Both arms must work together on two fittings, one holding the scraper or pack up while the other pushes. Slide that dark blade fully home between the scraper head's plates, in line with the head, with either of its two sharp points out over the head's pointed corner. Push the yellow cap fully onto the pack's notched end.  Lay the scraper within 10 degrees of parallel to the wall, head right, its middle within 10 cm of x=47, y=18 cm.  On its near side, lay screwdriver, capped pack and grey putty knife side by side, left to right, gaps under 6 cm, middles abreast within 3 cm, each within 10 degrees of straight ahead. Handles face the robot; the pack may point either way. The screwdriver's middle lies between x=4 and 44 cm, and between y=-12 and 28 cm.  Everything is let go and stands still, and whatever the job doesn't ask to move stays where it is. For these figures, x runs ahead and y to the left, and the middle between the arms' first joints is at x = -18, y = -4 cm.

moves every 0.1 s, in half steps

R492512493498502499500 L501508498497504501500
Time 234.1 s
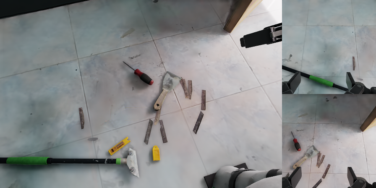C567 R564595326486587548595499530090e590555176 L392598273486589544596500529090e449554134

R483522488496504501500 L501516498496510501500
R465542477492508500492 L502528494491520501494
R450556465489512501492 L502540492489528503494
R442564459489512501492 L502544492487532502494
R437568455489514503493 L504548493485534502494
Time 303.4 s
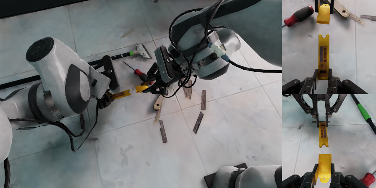C567 R495669326427567486480499598027e570532266 L463668316525597507529500404023e436531220

R487520494 L496502507
R487518496
R489518496
R492518498 L503498497
R496518501 L503498497
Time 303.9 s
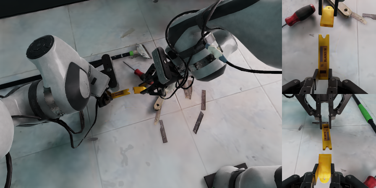C567 R493669325428567486480499598027e570532266 L462669317525597507529499404023e436532221

R499518502 L503498497
R499518502 L503498497
R497514501 L503498497
R497510501 L503498497
R497504503 L503498497
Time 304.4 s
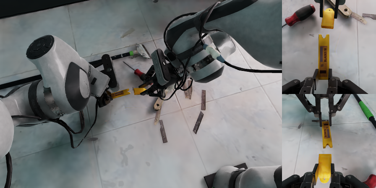C567 R493671324428568486480500598027e570533268 L462669317525597507529499404023e437532221

R499500504 L503498497
R501498504 L503498497
R501498503 L503498497
hold
hold
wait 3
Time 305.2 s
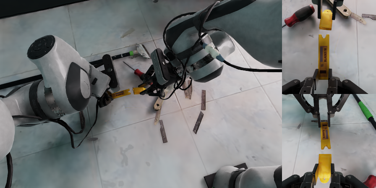C567 R492671325428568486480499598027e570533268 L463669317525597507528499404023e437532221

hold
hold
R501498498
R497498497
R495498496
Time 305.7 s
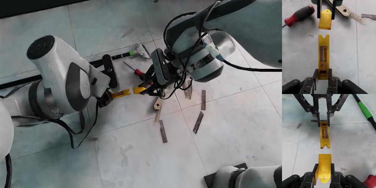C567 R493671325428568486480499598027e570533268 L463669317525597507528499404023e437532221

R491500495
R489500494
R489500494
R489500496498502499490
R490500497
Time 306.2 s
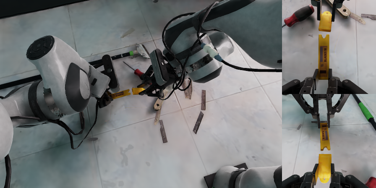C567 R491671324428568486480499598027e569533268 L463669317525597507528499404023e436531220

R490502497
R492502498
R492502498
R494502498
R494502498
R494502498
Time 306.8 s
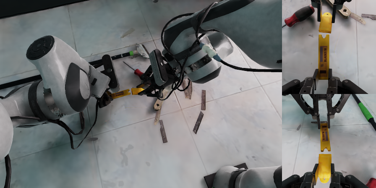C567 R491671324428568486481499598027e569533268 L463669317525597507529500404023e436531220

R494502498
R494500498
R496500501
R496498501
R497498503
